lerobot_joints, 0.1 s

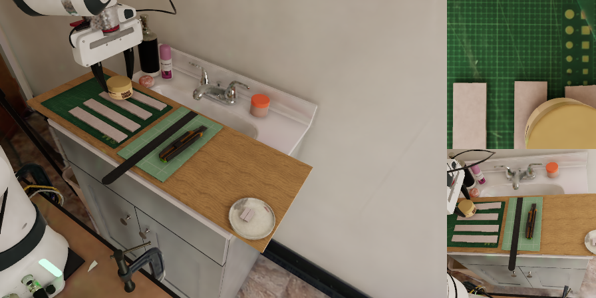R joints -8 3 33 -140 -8 143 -11, 443 201 74, 0 -1 -100, 100 -3 0, 82. Camera -36 -420 533, 63 34 -70, 53 -85 7
{"j1.pos": -8.5, "j2.pos": 3.0, "j3.pos": 33.5, "j4.pos": -139.7, "j5.pos": -8.3, "j6.pos": 143.3, "j7.pos": -10.6, "grip.pos": 99}

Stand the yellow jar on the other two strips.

{"j1.pos": -8.4, "j2.pos": 6.0, "j3.pos": 33.3, "j4.pos": -138.4, "j5.pos": -10.5, "j6.pos": 144.8, "j7.pos": -9.1, "grip.pos": 100}
